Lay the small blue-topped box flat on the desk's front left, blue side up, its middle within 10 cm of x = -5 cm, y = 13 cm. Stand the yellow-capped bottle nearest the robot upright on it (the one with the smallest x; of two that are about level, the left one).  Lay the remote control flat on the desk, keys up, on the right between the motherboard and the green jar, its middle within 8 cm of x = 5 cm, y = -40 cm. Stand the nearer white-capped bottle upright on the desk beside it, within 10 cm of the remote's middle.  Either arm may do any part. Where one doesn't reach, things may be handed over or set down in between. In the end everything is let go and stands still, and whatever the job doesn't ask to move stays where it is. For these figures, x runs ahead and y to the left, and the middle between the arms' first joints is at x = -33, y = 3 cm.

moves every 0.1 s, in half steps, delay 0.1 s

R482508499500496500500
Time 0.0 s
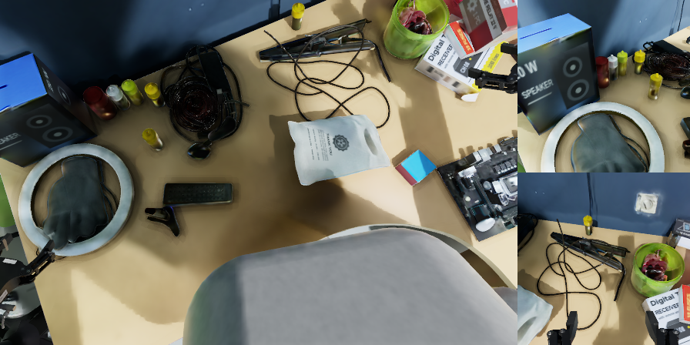C574 R596639336452558566581501558071e620645226 L397670269513559580598504481071e449644162

R462516497500492498500
R424532493500486498500
R398542491498480498500e503494488
R377550483496474498500e511488493
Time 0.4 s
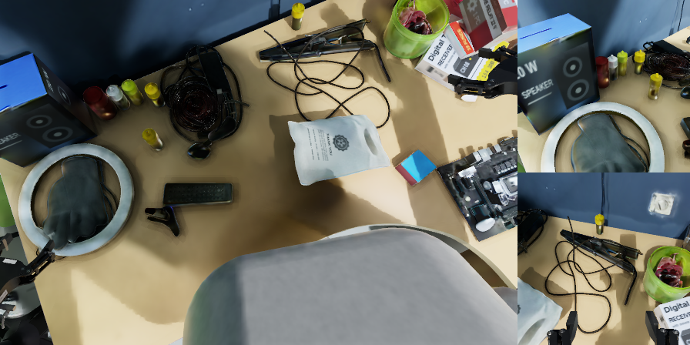C574 R586643336448558562577500564071e619646226 L397670269513559580598504481071e449644162

R373556475494470496500
R366554469494468498500
R368548467496468498500
R368546463496468498500
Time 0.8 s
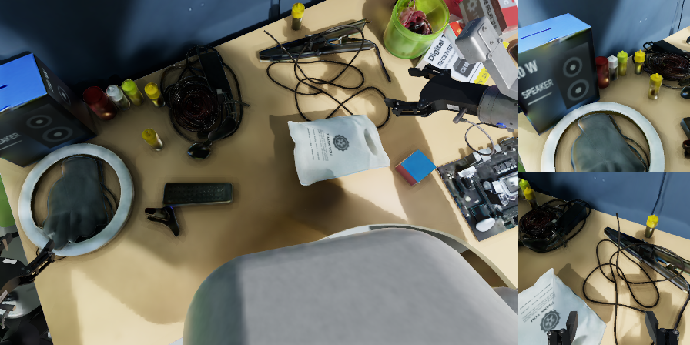C574 R557655330437562547560502580071e620645229 L397670269513559580598504481071e449644162

R368544461496468500500
R371542455496468500500
R373542453498468498500e494506554
R371540449498468498500e488508557
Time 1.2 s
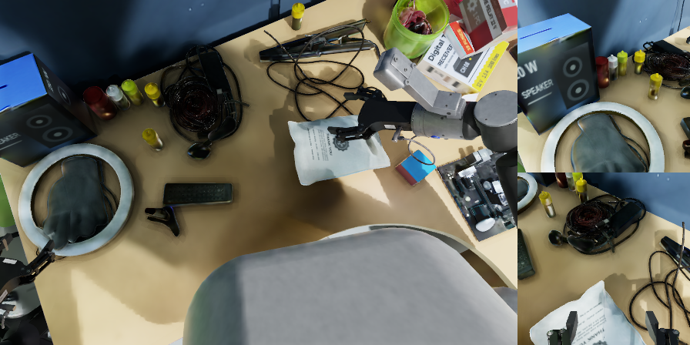C574 R534664322430563532544504590071e619647235 L397670269513559580598504481071e449644162

R374540445498468498500
R376540443500468498500
R374538443500470498500
R374538441502472496500
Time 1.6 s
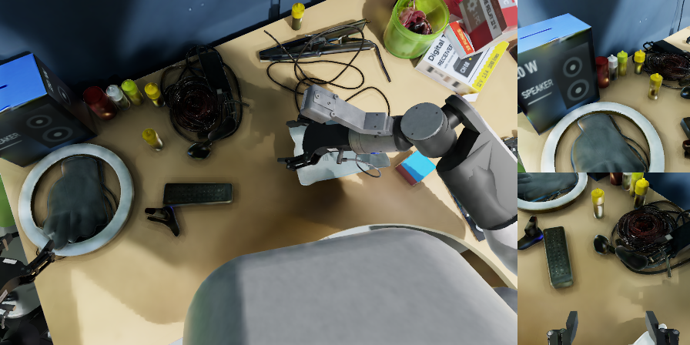C574 R506674310426566514521503598071e612651248 L397670269513559580598504481071e449644162

R374538441502472496500
R376540439502472496500
R378544441504474494500
R405546457502482496500
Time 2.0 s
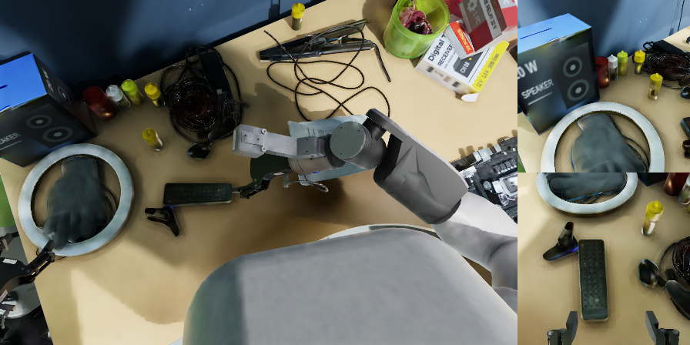C574 R482684298427569502503500600071e600657257 L397670269513559580598504481071e449644162

R430546475500490498500
R467530492
R488508495
hold
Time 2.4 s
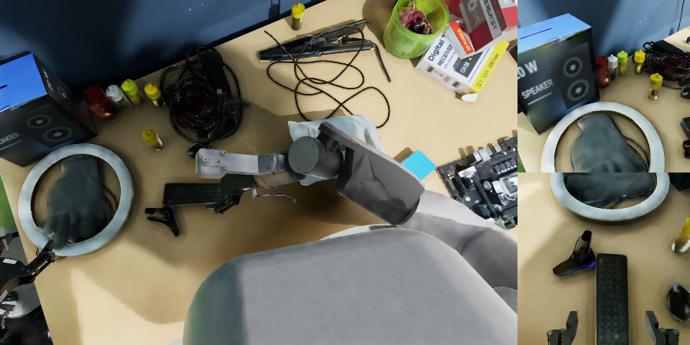C574 R474690295428569498499501600071e591659260 L397670269513559580598504481071e449644162

hold
R492514503
R485530507
R476550504
R468560502
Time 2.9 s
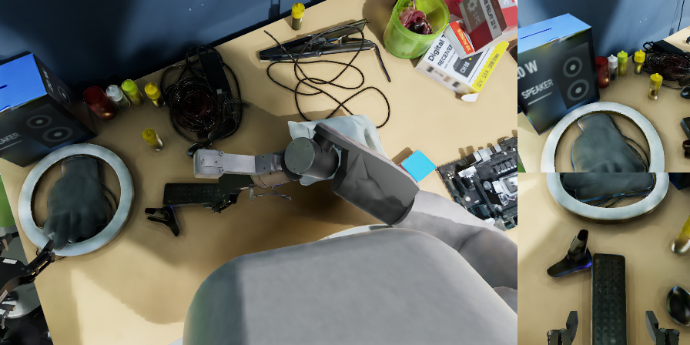C574 R471695296428569499499500600071e589660260 L397670269513559580598504481071e449644162

R468554496
R472544494
R478530496
R482524497
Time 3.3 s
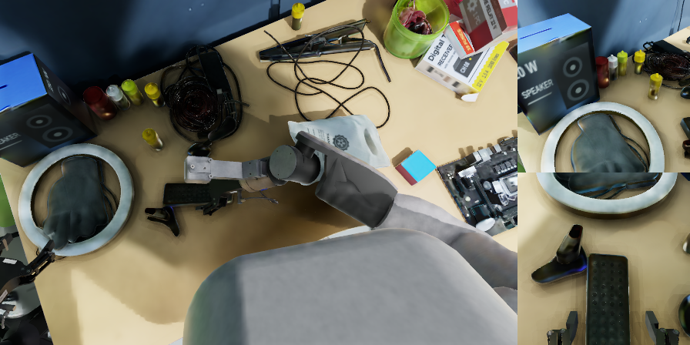C574 R466704296428569499499500600071e585662259 L397670269513559580598504481071e449644162

R490512499502498500460
R496504500502498500460
R498500500500500500472
R500502500500500498485
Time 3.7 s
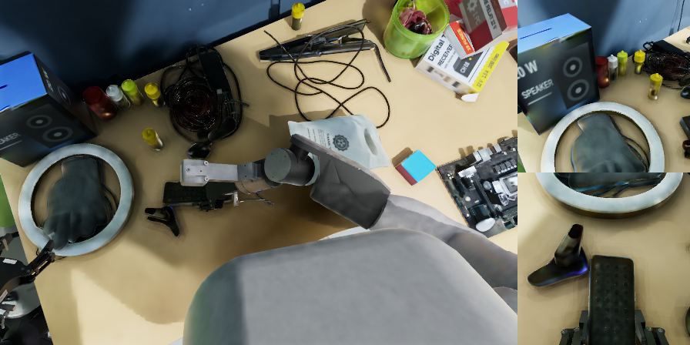C574 R464705296428569499498500600046e583662259 L397670269513559580598504481071e449644162

R500502500500500498485
R500502500500500500485
hold
hold
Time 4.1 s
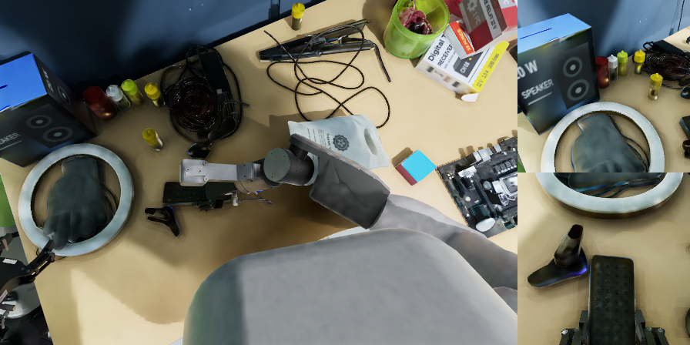C574 R464705296428569499498499600046e583662259 L397670269513559580598504481071e449644162

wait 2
R500486504
R499470510
R504438526
R509416541502502502490
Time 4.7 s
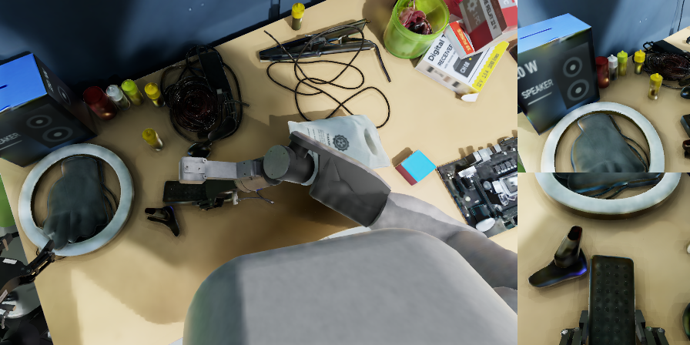C574 R465702297429570498498501600046e583661261 L397670269513559580598504481071e449644162

R544404563504508502490
R573402571504510502490
R597414581504514500490
R603424579504516500490
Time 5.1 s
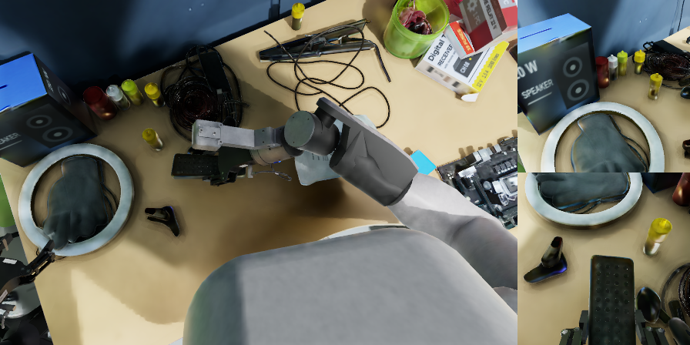C574 R475685308428570502504501600046e589657266 L397670269513559580598504481071e449644162

R611434576504520500490
R615442574504522502490
R622456569502524500490
R626466567502526500490
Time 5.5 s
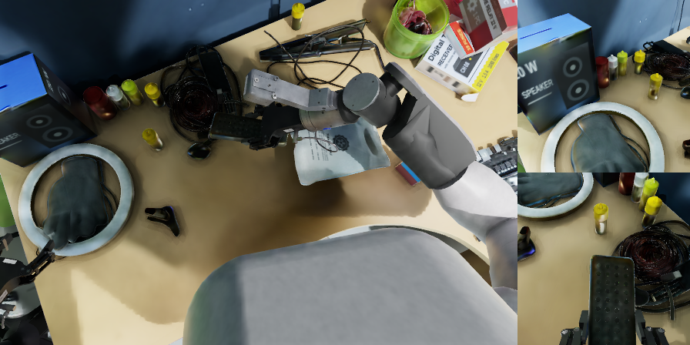C574 R497673322429569513518500598046e602652265 L397670269513559580598504481071e449644162

R630478561502530500490
R634486560502532498490
R635496554500536498490
R637502552500538498490e526498438
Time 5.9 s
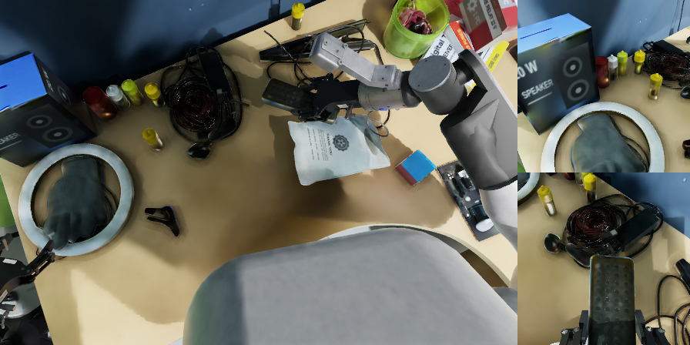C574 R527669337435569531542500591047e614648254 L397670269513559580598504481071e449644162

R638512540500540500490
R638518536500544500490
R635532523500546500490
R633540515500548502490
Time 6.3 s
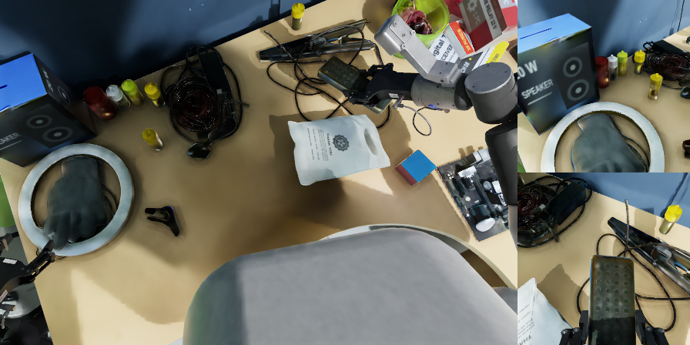C574 R552672344446570547565499576047e616649243 L397670269513559580598504481071e449644162

R632550503498548502490
R631556497498550502490
R627564489500552500490
R622570482500552502490
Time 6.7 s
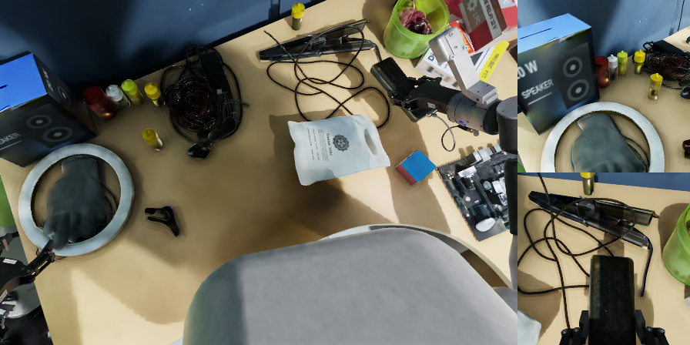C574 R579682346466570563588499548047e610654227 L397670269513559580598504481071e449644162

R600576479500544502490
R584576480500536502490
R543564487500520502490
R516552495500508500490
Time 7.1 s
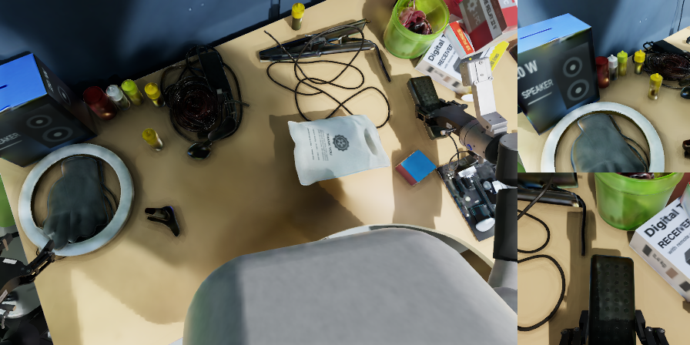C574 R599697342485570570598499522047e599658217 L397670269513559580598504481071e449644162

R498524500
R496506502
R498494504
R498494504
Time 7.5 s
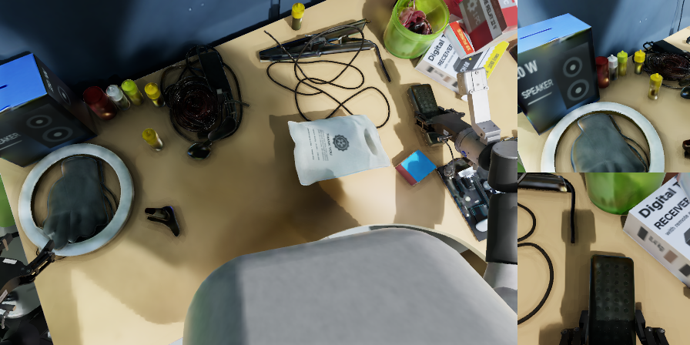C574 R600703342487570570598499519047e597659216 L397670269513559580598504481071e449644162

R498494504
R498494504
R498494504
R498496502
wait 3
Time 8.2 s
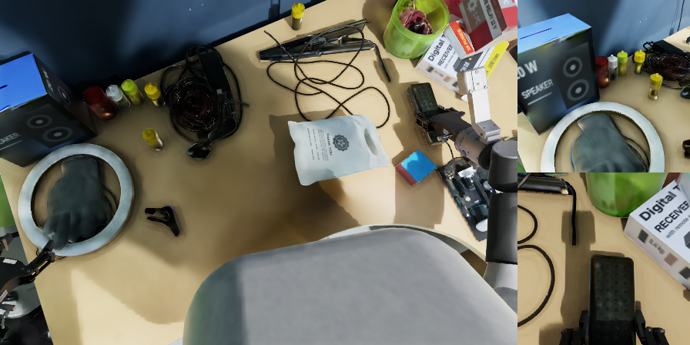C574 R600702342487570570598499520047e597659216 L397670269513559580598504481071e449644162

hold
R500508502
R498518504502498502490
R498520502
R498516500
R498508500500500500524
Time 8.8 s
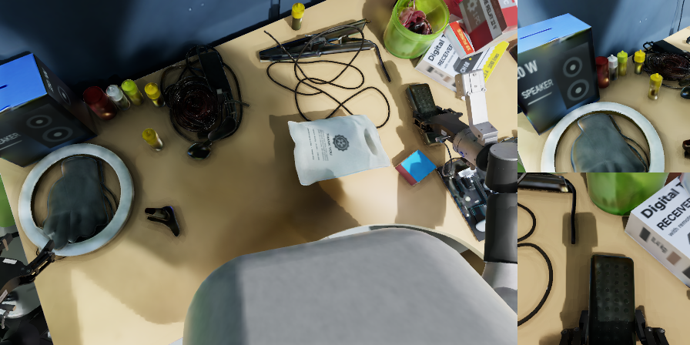C574 R599704343486569571598500520047e596659216 L397670269513559580598504481071e449644162

R498504500500500500524
R500504498498500500519
hold
hold
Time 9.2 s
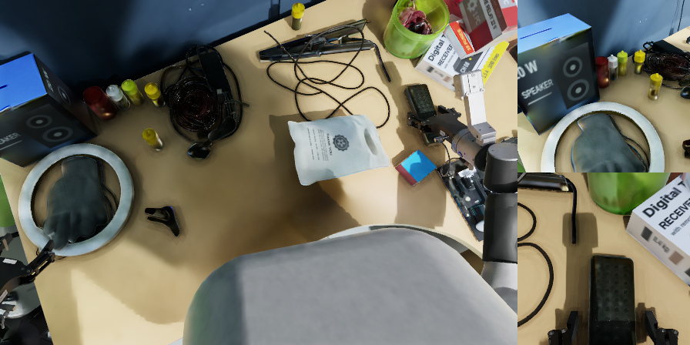C574 R599705343486569571598500520069e596659216 L397670269513559580598504481071e449644162

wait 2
R503486490
R503472480
R507448454500496500500
R509438432498492500500
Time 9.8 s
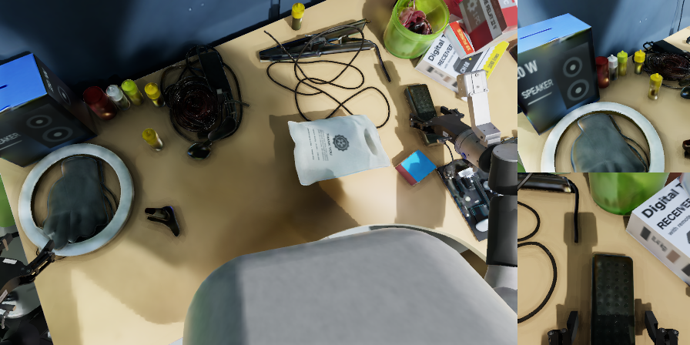C574 R599701340485570570598500521069e597657213 L397670269513559580598504481071e449644162

R509442404496480496500
R502450384492470493500
R501462372489466491500
R499468370487462491500
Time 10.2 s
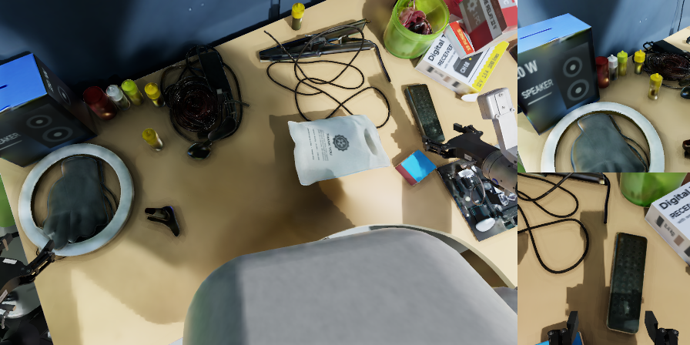C574 R598689321474572565593500537069e603646199 L397670269513559580598504481071e449644162

R498480384485466491500
R497488402487470491500
R492504445492482495500
R493520481494492498500
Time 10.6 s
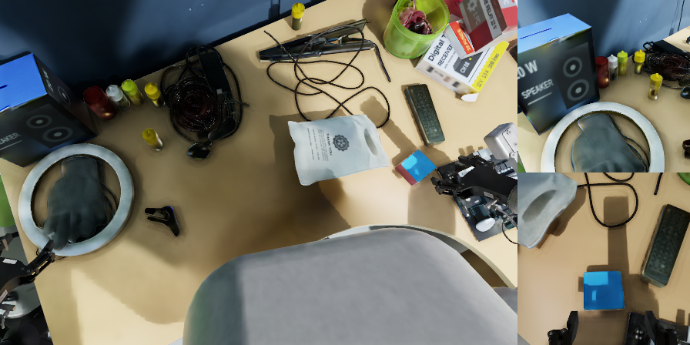C574 R597685300464578551582500558069e608632187 L397670269513559580598504481071e449644162

R492516497
R498504502
hold
hold
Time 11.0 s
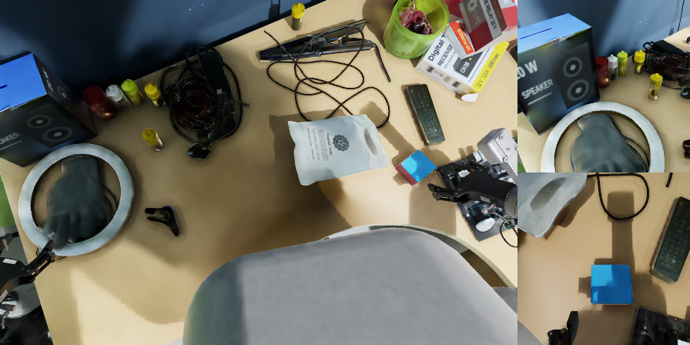C574 R595688299463579549580501560069e609631187 L397670269513559580598504481071e449644162

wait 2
R495514512
R488528523
R476548534
R469562540502498500500
R472558534
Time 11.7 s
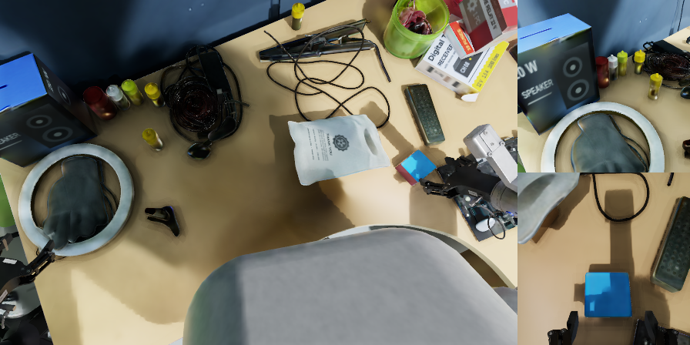C574 R593695304464579549580500560069e610634191 L397670269513559580598504481071e449644162

R476548524
R485534517
R487526513
R493514508500500500473
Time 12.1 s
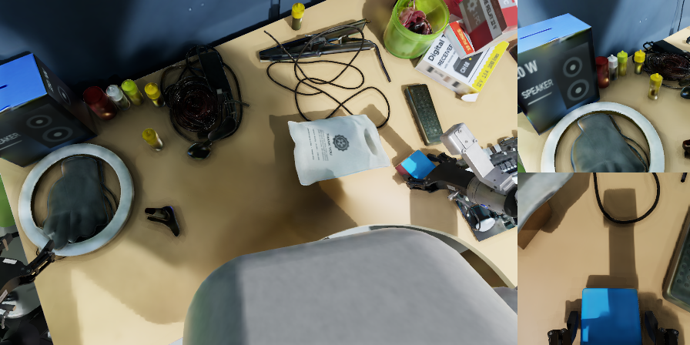C574 R589704308463579549580500560069e610639196 L397670269513559580598504481071e449644162

R496504504500500500473
R500500502500500500482
R500500500500500500484
R500500500500500500484
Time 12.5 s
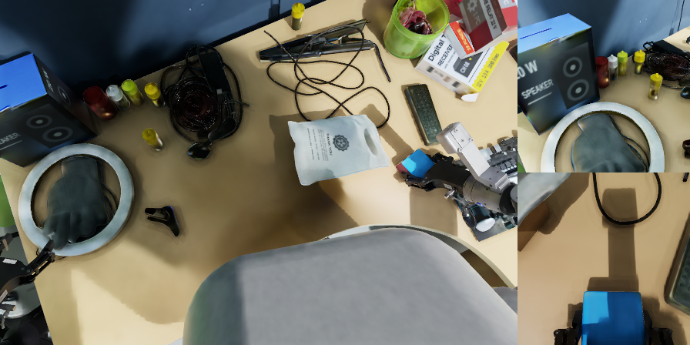C574 R589705309463579549580500560059e610640197 L397670269513559580598504481071e449644162

R500500500500500500484
R500484500
R500468500
R498436506500496500490
R495416512
R476394534502486498490
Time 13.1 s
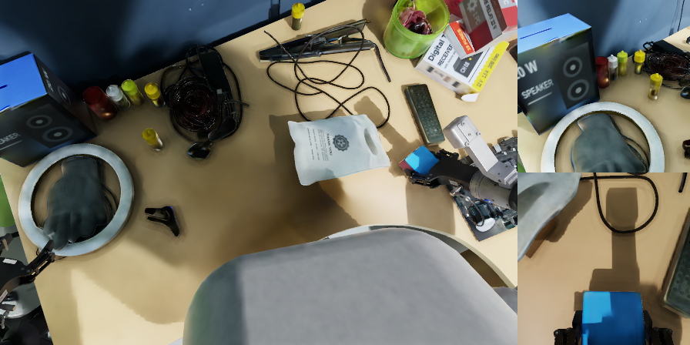C574 R588694310462579548579501561059e614638200 L397670269513559580598504481071e449644162

R454384549504476500490
R424390553506466498490
R403406545504464498490
R376432525502458500490
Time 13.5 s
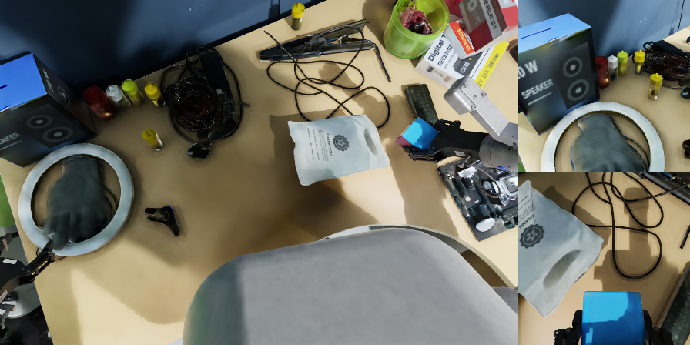C574 R577676317454579541568501573059e623637213 L397670269513559580598504481071e449644162

R367450515502454498490
R364470494502454498490
R369480487504456500490
R374492473502458502490
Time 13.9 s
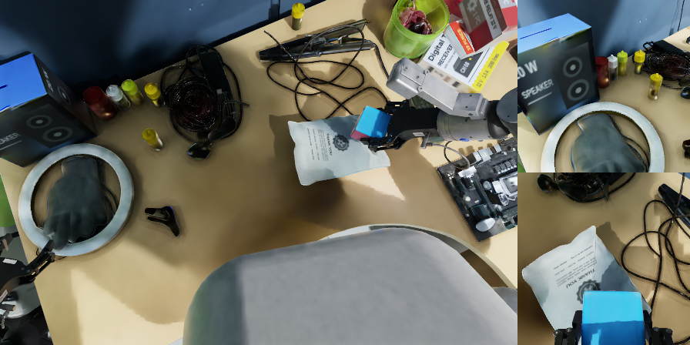C574 R550668318444579526543501590059e629634235 L397670269513559580598504481071e449644162

R382496468504460500490e494490592
R380502462504464502490e478506585
R379510455504466502490
R373524451504470504490
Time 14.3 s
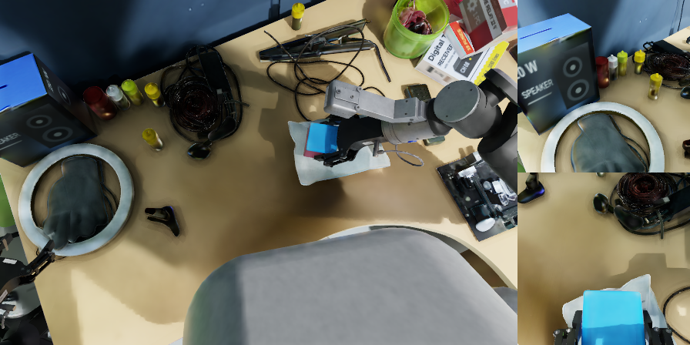C574 R526670310439578511517500598059e626635253 L397670269513559580598504481071e449644162

R371534449502472504490
R375552447500482504490
R379562449500490502490
R382572444498498502490
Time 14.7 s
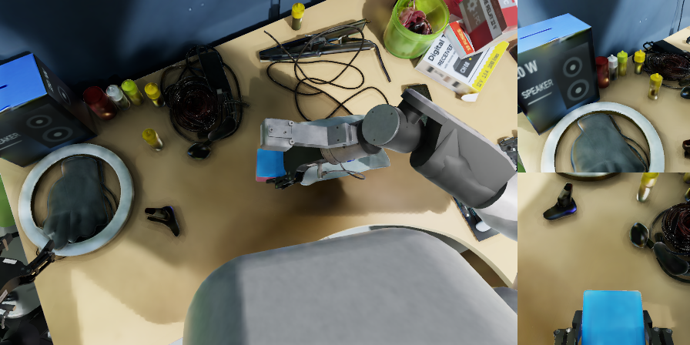C574 R502679302437578503503498600059e613646262 L397670269513559580598504481071e449644162

R384572444498506502490
R400570445494514500490
R411564448494520498490
R446554464496512500490
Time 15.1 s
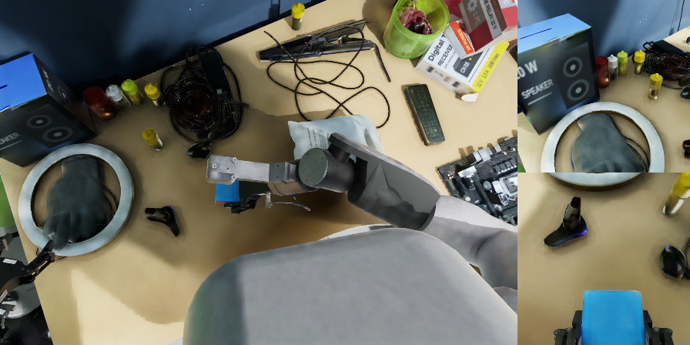C574 R482694294438578509511497599059e596658259 L397670269513559580598504481071e449644162

R474548472494502502490
R498530496
R498510496
R496498498
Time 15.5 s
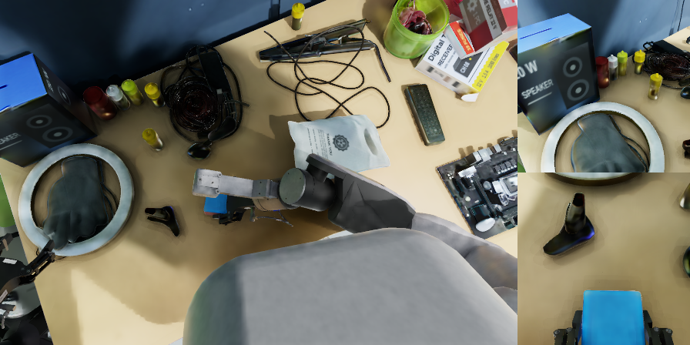C574 R478701290439579509514500599059e591662253 L397670269513559580598504481071e449644162

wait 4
R500510500
R500520502
R500522500
R500516500
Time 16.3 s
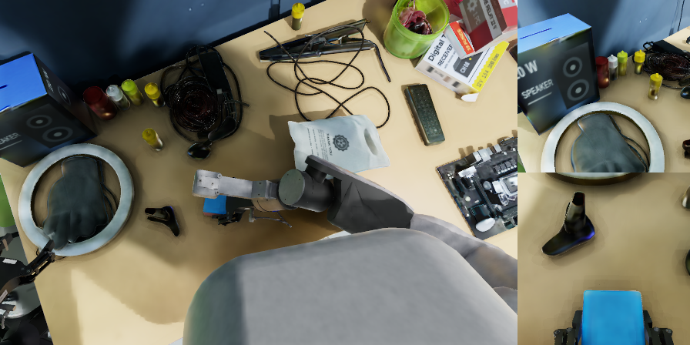C574 R477703290439578509514500599059e590662252 L397670269513559580598504481071e449644162

R500508500500500500514
R500504500500500498511
R500502500500500498509
hold
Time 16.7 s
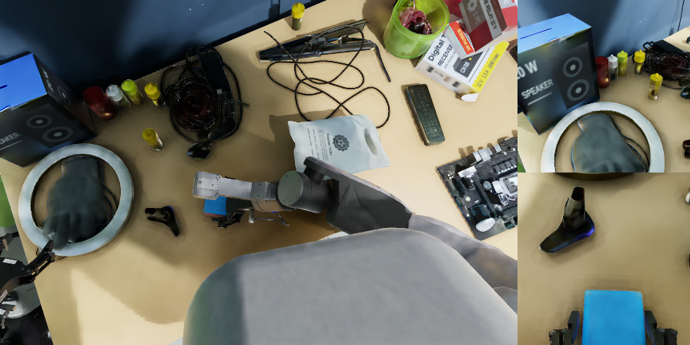C574 R477705290439579509514500599069e590662252 L397670269513559580598504481071e449644162

hold
hold
R510484501 L509504513500502500476
R520468497 L520506523500506500476
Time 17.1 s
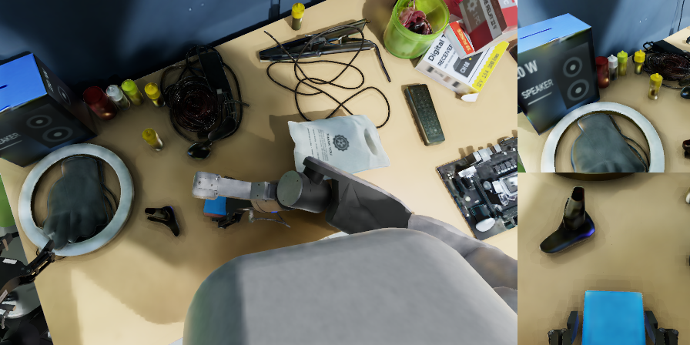C574 R477705290439579509514500599069e591662253 L397670269513559580598504481067e448643162

R543440491500492504477 L541510545500512498485e468486496
R563424484500484506477 L552514562500514498500e456486499
R588424476501466510485 L569524571498520498500
R603430465501450512500 L580522582498522496500
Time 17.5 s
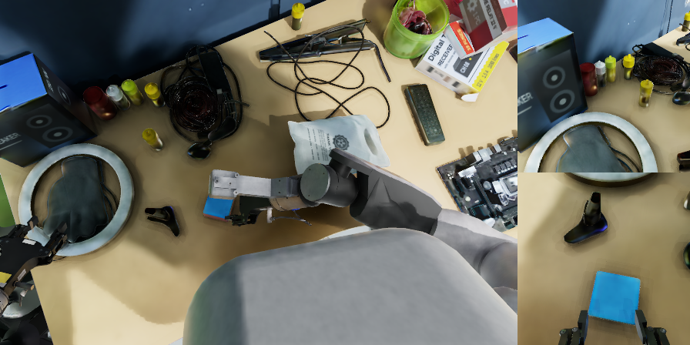C574 R486692285435576501504502600048e601656255 L405673278519559579597503474048e443643163

R617448458501446508500 L584520590500524496500
R614458448502446506500 L582520590500524498500
R599476439502450504500 L578524588498522498500
R585490434502454504500 L578524588500520498500
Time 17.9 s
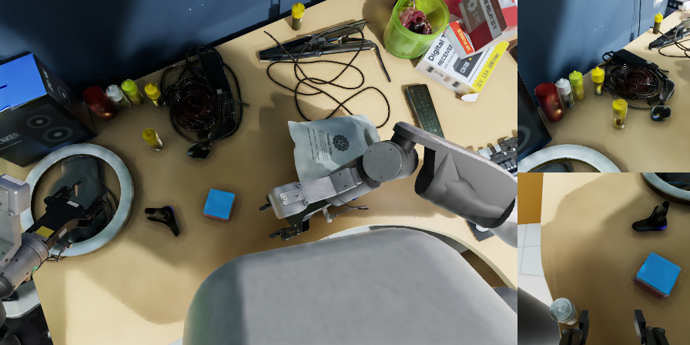C574 R506681274434570474464501593047e622639257 L421678295532559574591501460048e434647172

R546508449500472502500 L561524572500512500500
R512522469500488498500 L542524557500506500500
R497514480 L520514529
R499504490 L505504510
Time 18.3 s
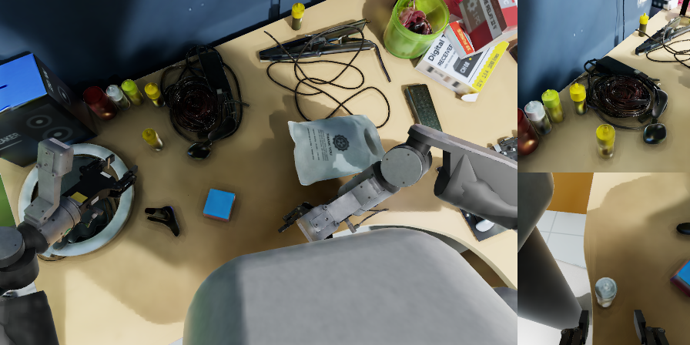C574 R514682265438570463448499586047e628632256 L431682308538559571588500453048e429651182

hold
hold
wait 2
R491510491 L511506519
R479518483 L521512540
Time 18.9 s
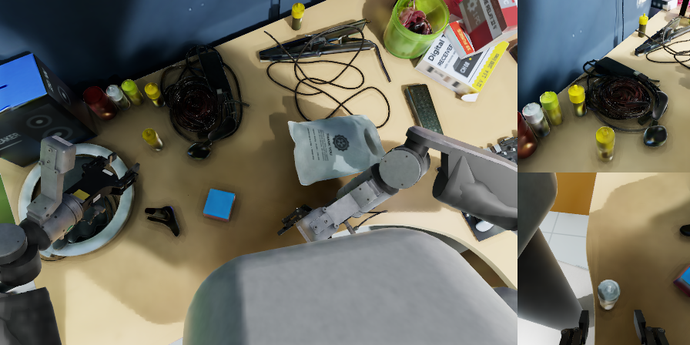C574 R513683264439570463448500585047e627633256 L432683310538559571588500453048e429652184

R466530476498500502500 L536522563
R460542473 L543532577
R466542476 L542538565
R473536480 L533542548
